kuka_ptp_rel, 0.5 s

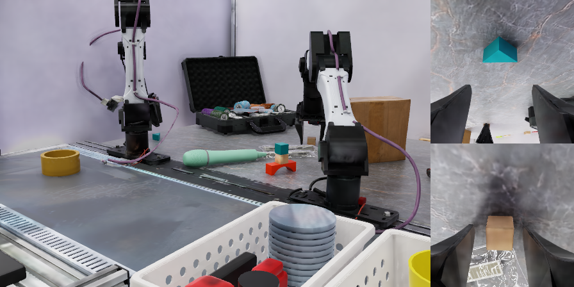R joints 37 149 134 -51 4 8, 458 30 19, 37 20 -91, 47 -88 0, 49. L joints 51 88 54 -58 10 -78, 196 448 61, 11 -14 -98, 77 64 0, 62. Camera -809 -694 339, 73 64 -23, 66 -75 0

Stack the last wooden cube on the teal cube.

R: PTP_REL {A1 0.19, A2 0.54, A3 1.11, A4 -0.97, A5 0.47, A6 0.17}
R: GRIP(0.0)
L: PTP_REL {A1 -0.68, A2 1.99, A3 -4.85, A4 7.27, A5 -0.03, A6 -1.28}
L: GRIP(62.1)
